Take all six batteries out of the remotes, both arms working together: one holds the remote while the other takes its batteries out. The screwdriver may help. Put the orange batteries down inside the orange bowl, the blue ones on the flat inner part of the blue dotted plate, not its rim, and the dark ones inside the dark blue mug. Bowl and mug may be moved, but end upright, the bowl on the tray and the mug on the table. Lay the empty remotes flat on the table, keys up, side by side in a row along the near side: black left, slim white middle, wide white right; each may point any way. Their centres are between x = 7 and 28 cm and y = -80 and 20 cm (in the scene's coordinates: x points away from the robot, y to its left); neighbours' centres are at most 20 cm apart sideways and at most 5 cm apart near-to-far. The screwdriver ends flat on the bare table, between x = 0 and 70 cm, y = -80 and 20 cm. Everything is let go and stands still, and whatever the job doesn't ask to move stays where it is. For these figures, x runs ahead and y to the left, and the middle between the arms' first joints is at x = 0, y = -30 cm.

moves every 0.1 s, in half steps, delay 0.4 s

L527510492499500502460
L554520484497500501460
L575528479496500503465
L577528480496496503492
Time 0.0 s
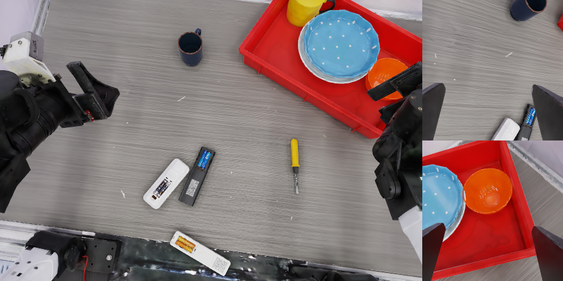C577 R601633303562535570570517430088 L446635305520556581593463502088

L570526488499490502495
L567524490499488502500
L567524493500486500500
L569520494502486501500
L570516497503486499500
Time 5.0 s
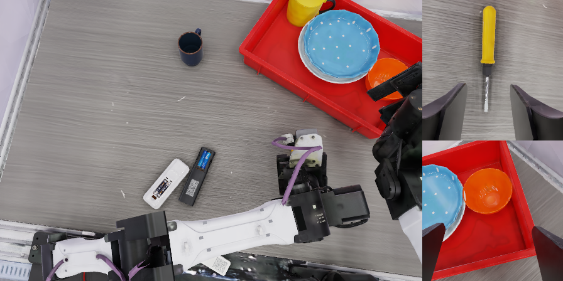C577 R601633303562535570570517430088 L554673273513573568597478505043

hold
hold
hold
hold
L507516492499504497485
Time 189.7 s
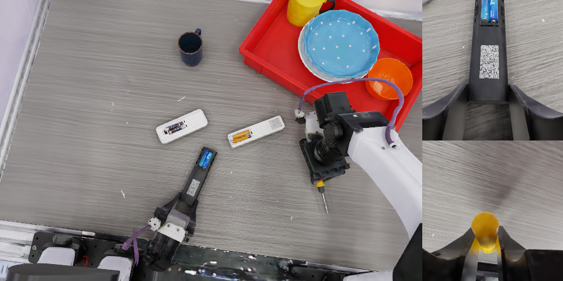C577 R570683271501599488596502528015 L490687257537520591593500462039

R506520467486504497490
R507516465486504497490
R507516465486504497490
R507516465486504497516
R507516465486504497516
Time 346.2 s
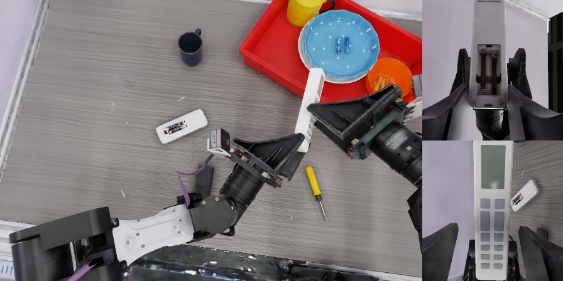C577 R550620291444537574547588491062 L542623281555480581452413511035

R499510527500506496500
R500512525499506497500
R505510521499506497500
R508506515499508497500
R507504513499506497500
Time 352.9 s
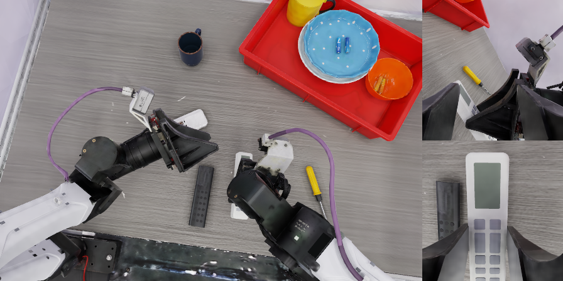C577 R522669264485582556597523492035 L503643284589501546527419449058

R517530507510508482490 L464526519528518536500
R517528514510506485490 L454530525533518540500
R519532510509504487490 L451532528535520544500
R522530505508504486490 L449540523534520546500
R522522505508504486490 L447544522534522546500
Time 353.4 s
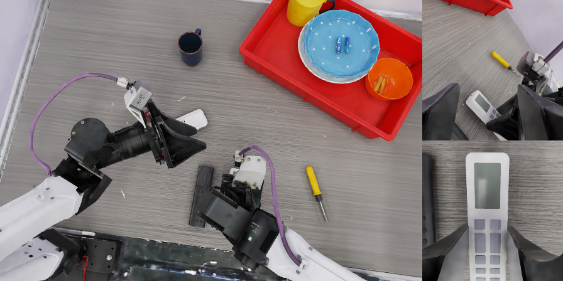C577 R519681258500586552599506492035 L497648287591511539536433435058

R521516507508504486490 L446550521533522545500
R524514502506502485490 L443550521533522545500
R526512498504502484490 L443552521533522545500
R528512495502502483490 L445556522532522547500
R528512495501502482532 L443560521529522547500
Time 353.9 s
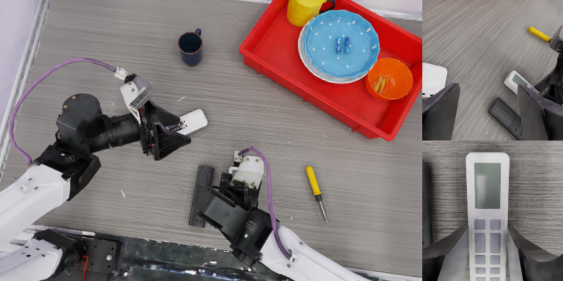C577 R519685260500584554599507490035 L488654292590527535543459420058

R528512495501502482532 L443564521529522547500
R528510495501500482528 L454548518519514536500
R526508494501500485500 L468534512510508524500
R523486494499500488500 L482518508502504513500
R516466495498500492500 L488510509499500506500
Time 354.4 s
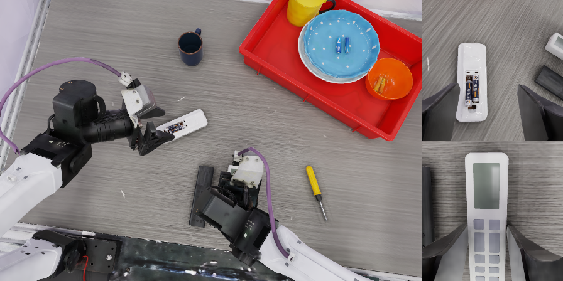C577 R518685261500583555599507490050 L478662296585542533540490409058

R508446498 L490506510
R499432502 L490506510494498503500
R489426508503500506500 L493504510495498502500
R483428511506500510509 L495504504
R483438511505500507509 L499502497
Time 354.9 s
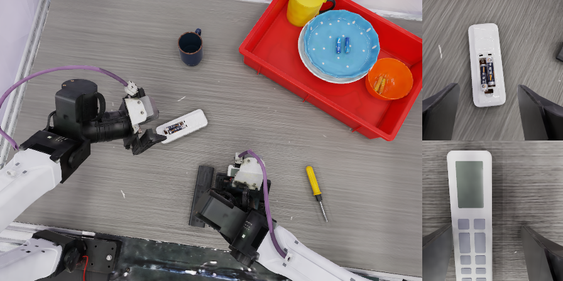C577 R522685259507583555599499489066 L474666297582548531535502406058

R483444511505498507507 L500502496
R479446514504498509500
R479446514506498510500
R479446514505500512500
R476444514507500513500
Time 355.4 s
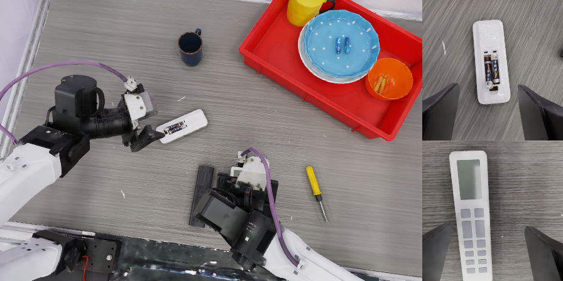C577 R524679258510584553599495489074 L473667299581550531535501407058

R479450514507500513500
R479456514507498513500
R479462514507498513500
R479464514507498513500
R477464513507500513500
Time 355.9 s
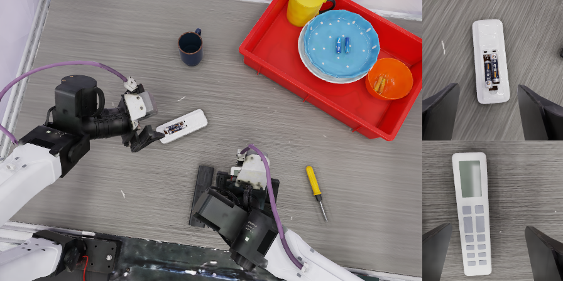C577 R524675259511584553599494489074 L473667299581550531535501407058

R477464513507500513500
R479468514506500510500
R484478509504500509500
R494492503
hold
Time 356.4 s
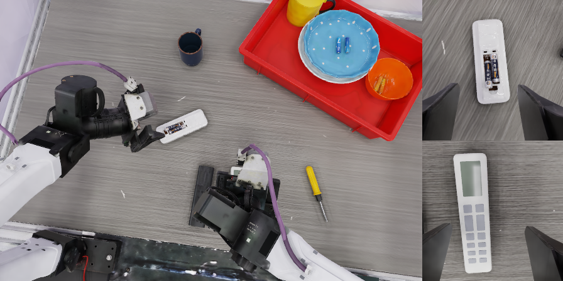C577 R524673259510584554599496489074 L473667299581550531535501407058

hold
R500504500
R500504500
R501504498
R499504497
R499504497
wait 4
R495490509502488501500
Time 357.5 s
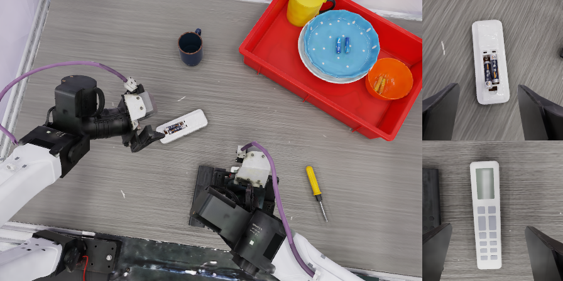C577 R521670260506583556599500489074 L473667298581550531535501406058

R490474518504478505500
R483466527507462508500
R478464536509454512500
R474470540511446513500
R468478542511442513500
R463482544511438513500
R457480545512436516500
R456482544514434517500
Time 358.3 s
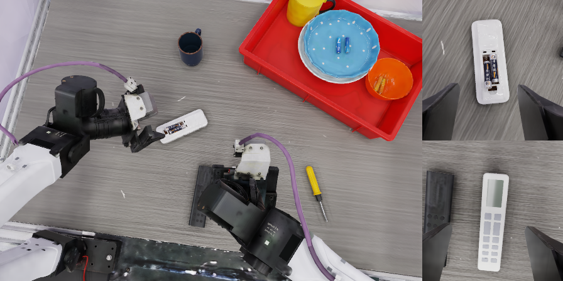C577 R520665264494581559600505503074 L473667298581550531535501406058

R454482543516434517500
R453486541517434518500
R451488540516434520500
R451496540516432520500
R450504539515432519500
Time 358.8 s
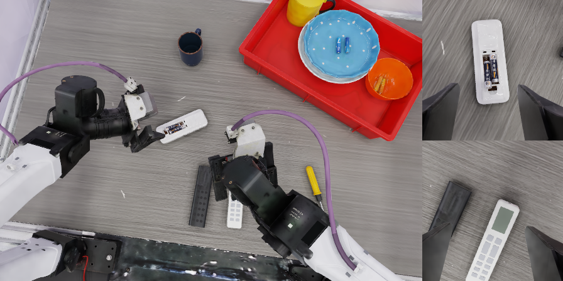C577 R517662273471577556594511534074 L473667298581550531535501406058

R451506537515432519500
R448498538516430520500
R446488541519430524500
R443476547522430526500
R441472550523432528500
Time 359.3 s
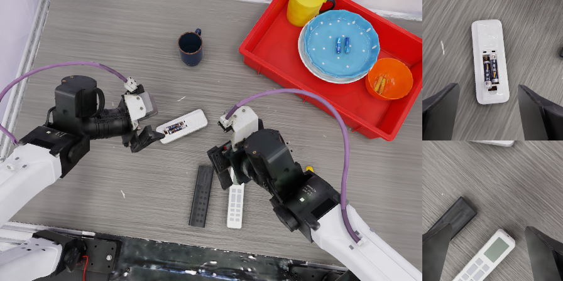C577 R513663282447571547577516562074 L473667298581550531535501406058

R443474547523432528500
R448482542521432528500
R452486538521430528500
R454492534520430527500
R459500530516430525500
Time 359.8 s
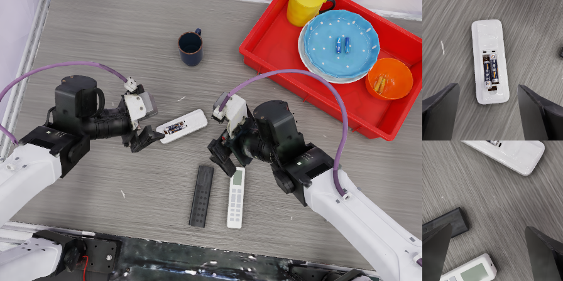C577 R508666289429564529551518584074 L473667298581550531535501406058

R463510523512432525500
R465518518510432524500
R471522512508436523500
R476520503505442521500
R482514495501450519500
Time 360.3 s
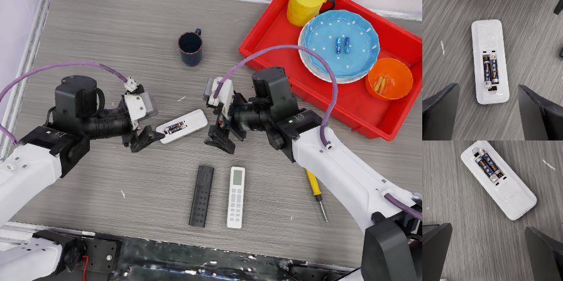C577 R501667300416553508517512598074 L473667298581550531535501406058

R488504484498462517500
R492502482495468518500
R492502482491474516500
R490502490491476516500
R490506493491476516500
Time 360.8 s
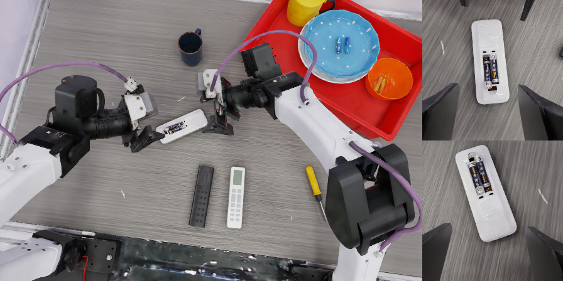C577 R496672307414548486486504599074 L473667298581550531535501406058

R492506489490476515500
R494504490490478515500
R497500485488484514500
R499494477486490513500
R499490477484494512500
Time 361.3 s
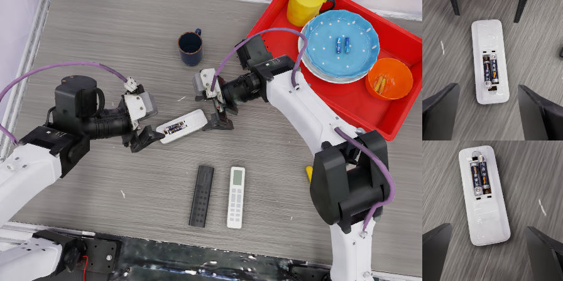C577 R494674309415546475472500596074 L473667298581550531535501406058

R496488482487496511500
R496488486487498511500
R495490488487500511500
R496490491489500512500
R497494494491500509500
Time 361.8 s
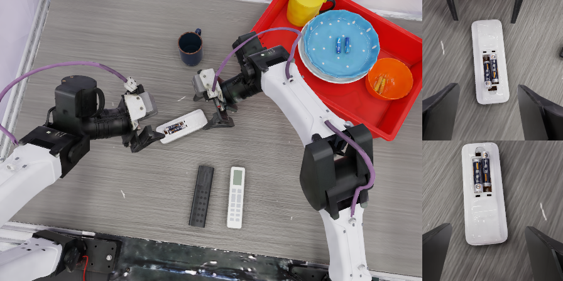C577 R494676309417546469464499593074 L473667298581550531535501406058

R496496495494500506500
R496498498
R496496500
R497498501
hold
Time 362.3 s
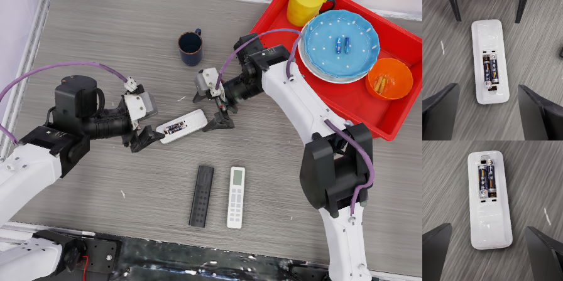C577 R494675308415540466464502593074 L473667298581550531535501406058

hold
R493516501501494498500 L500500500500500500462
R487532500501488498500 L500500500500500500462
R483546498501486498500 L500500500500500500472
R487558486497484496500
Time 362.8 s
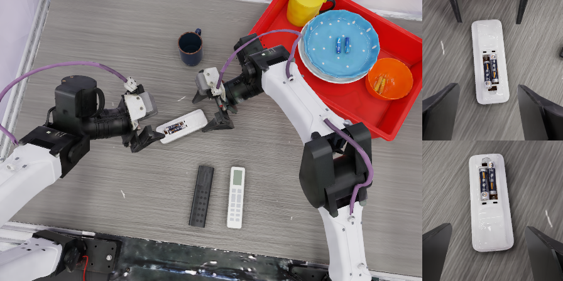C577 R493675308414539466464502593074 L473667298581550531535501406058

R491550475496488495500
R491536479497490496500
R496522482499494497500
R498520487
R499522488
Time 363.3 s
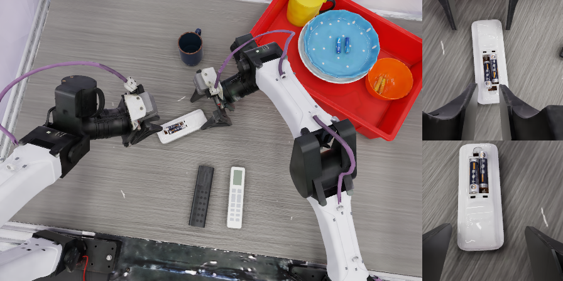C577 R492681310416539463460501592074 L473667298581550531535501406021

R499526488
R499526488
R499526488
R499526488497496496460
R499524488497496496460
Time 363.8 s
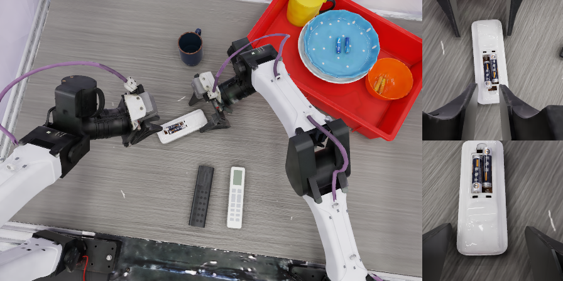C577 R491683309416539461458500591074 L473667298581550531535501406021

R499522488497498496470
R500518491498498495486
R500518491498498495486
R502518492498498495486
R502516492498498495490 L503518504497494505500
R504516493498498495490 L504532505494488511500
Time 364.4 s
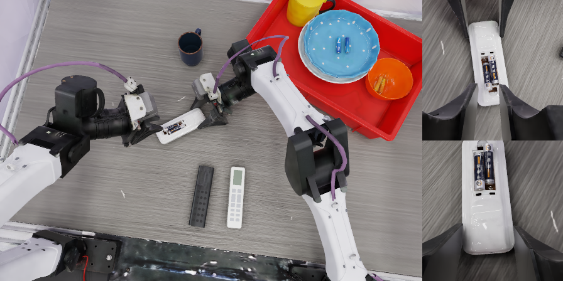C577 R491684309416537460457500590049 L473667298581550531535501406021

R504516493498500495490 L504542505494484515500
R503516495497500494490 L503544506494486515500
R505516496497500494490 L503546506495488513500
R506514497499500493490 L501542507496490512500
R505514498499500493490 L501540507497492510500
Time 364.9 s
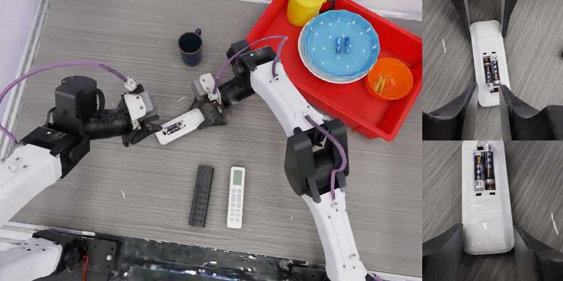C577 R490684308416537460457499590049 L473668299580551533538500407021

R505514498499500493490 L504532505498496508500
R505510498499500493490 L503530506499496506500
R505508498499500493490 L503532504
R505506498499500493490 L504534502
R505506498499500493490 L504528502
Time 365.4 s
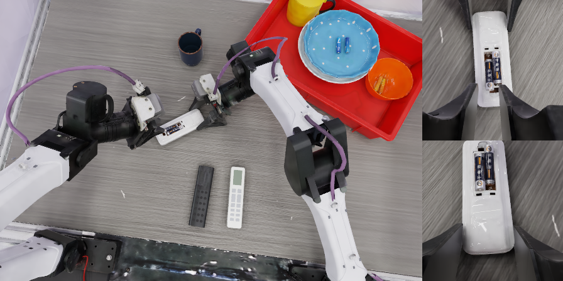C577 R490684308416536460457500590049 L473673299575556535543500410021

R505506498499500493490 L505522503
R505506498499500493490 L505514503
R505506498499500493490 L505514503
R505506498499500493490 L504516500
R505506498499500493490 L504516500
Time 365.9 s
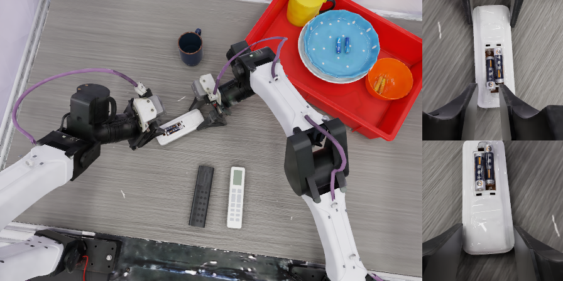C577 R490684308416536460457500590049 L473676299574556536544500410021

R505506498499500493490 L503514499
R505506498499500493490 L500510500
R505506498499500493490 L499504502
R505506498499500493490
R505506498499500493490
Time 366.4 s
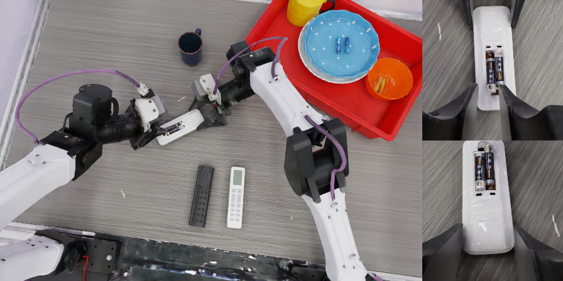C577 R490684308416536460457500590049 L474677299574557536543500410021

R505506498499500493490
R505506498499500493490
R505506498499500493490 L502504496501496498500
R505506498499500493490 L503510495501492498500
R505506498499500493490 L501512494500492500500
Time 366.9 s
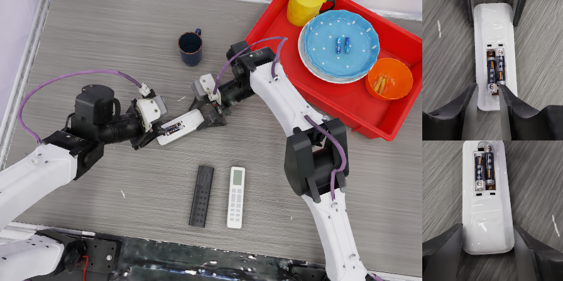C577 R490684308416536460457500590049 L473678299573558536544501410021

R505506498499500493490 L500510500501492498500
R505506498499500493490 L500504509503494499500
R505506498499500493490 L501506507
R505506498499500493490 L500508504
R505506498499500493490 L500510504
R505506498499500493490 L499506502
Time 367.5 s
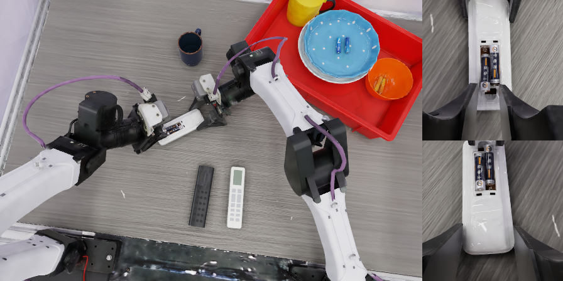C577 R490684308416536460457500590049 L474680298572558538547500412021

R505506498499500493490 L500502504
R505506498499500493490
R505506498499500493490
R505506498499500493490
R505506498499500493490
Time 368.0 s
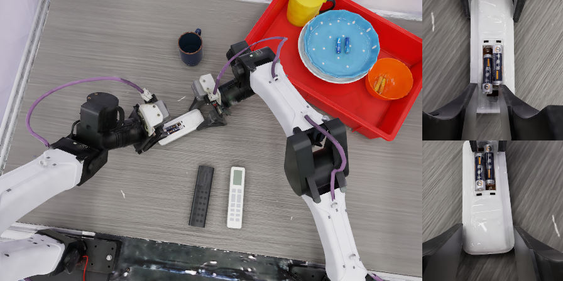C577 R490684308416536460457500590049 L474682298572558539548500412021

R505506498499500493490
R505506498499500493490
R505506498499500493490
R505506498499500493490
R505506498499500493490
R505506498499500493490
R505506498499500493490
R505506498499500493490
R505506498499500493490
R505506498499500493490 L500500500500500500480
R505506498499500493490 L500500500500500500480
R505506498499500493490 L501500498500500500488
R505506498499500493490 L499502497500500500493
R505504498499500493490 L499502497500500500493
R505506498499500493490 L498500499500500500493
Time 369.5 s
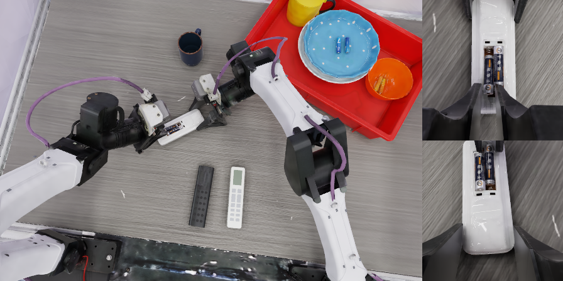C577 R490684308416536460457500590049 L474682299572558540548501412011

R505506498499500493490
R505506498499500493490
R505506498499500493490
R505504498499500493490
R505506498499500493490 L499494497
R505506498499500493490 L499488497
R505506498499500493490 L499482497
R505506498499500493490 L497476496
R505506498499500493490 L497462496
R505506498499500493490 L498450499
R505506498499500493490 L503438499
R507506499499500493490 L505430503
R507506499499500493490 L507442504
R507506499499500493490 L505458503
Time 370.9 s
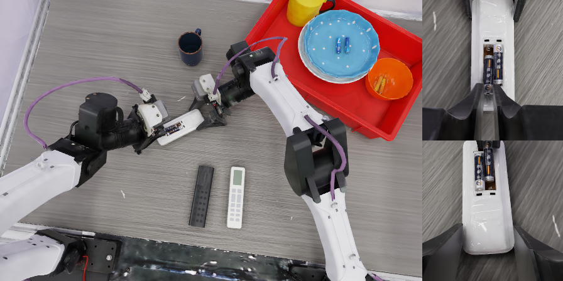C577 R490684308416536460457500590049 L473681298571558540548501413008

R507506499499500493490 L506474501
R507504499499500493490 L505478503
R507506499499500493490 L506474506
R507506499499500493490 L508472507505504496493
R507506499499500493490 L508472507505504496493
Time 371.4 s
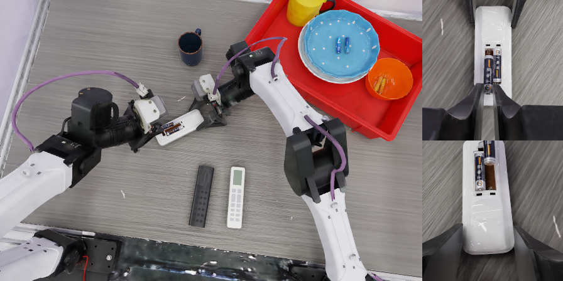C577 R490684308416536460457500590049 L473675298570559540549501413008

R507504499499500493490 L508476507505504496493
R507504499499500493490 L505486503
R507504499499500493490
R507506499499500493490
R507506499499500493490
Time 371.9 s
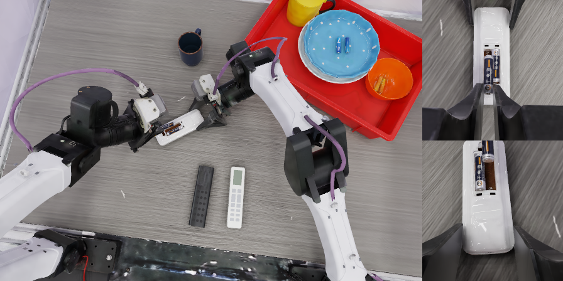C577 R490684308416536460457500590049 L473673298571558539548500412008

R507504499499500493490
R507506499499500493490
R507506499499500493490
R507506499499500493490
R507506499499500493490
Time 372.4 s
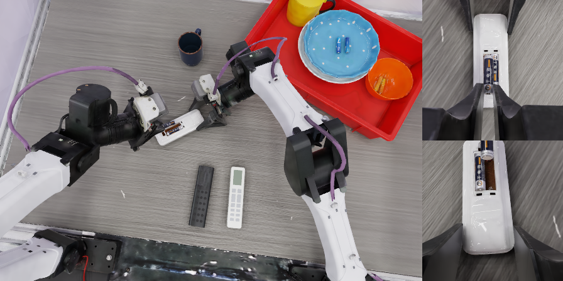C577 R490684308416536460457500590049 L474671298572557539547500412009

R507506499499500493490
R507506499499500493490
R507506499499500493490 L505478525497492505493
R507506499499500493490 L511454551493482508493
R507504499499500493490 L518432576490474510493
R507504499499500493490 L519434587486468513493
R507506499499500493490 L515464574476464514493
R507506499499500493490 L509488568470462518493
R507506499499500493490 L501506548471466516493
R507504499499500493490 L503508554473466517493
R507506499499500493490 L505508557475464516493
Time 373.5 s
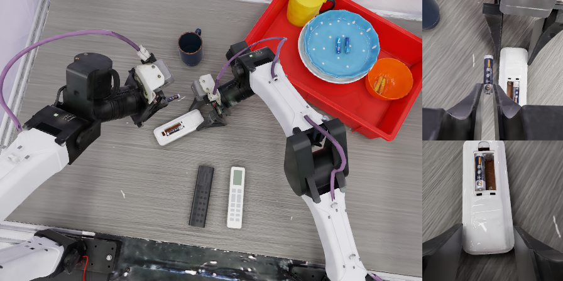C577 R490684308416536460457500590049 L478657311568557546554504416009

R507504499499500493490 L508508557478466515493
R507504499499500493490 L510508562481464515493
R507506499499500493490 L509512564478462515493
R507506499499500493490 L507512558481466515493
R507504499499500493490 L509522564480466516493
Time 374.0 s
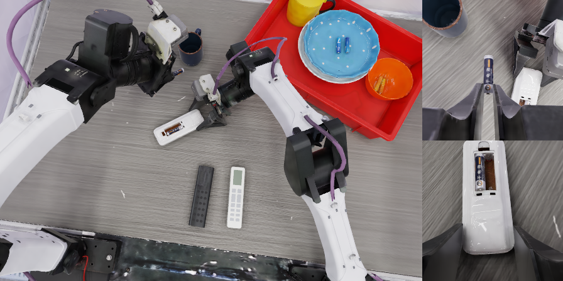C577 R490684308416536460457500590049 L481651324556566550567500425009

R507504499499500493490 L505532555478466515493
R507504499499500493490 L505534553480466516493
R507506499499500493490 L501536532483474514493
R507506499499500493490 L497538519484476512493
R507506499499500493490 L498536517485478510493
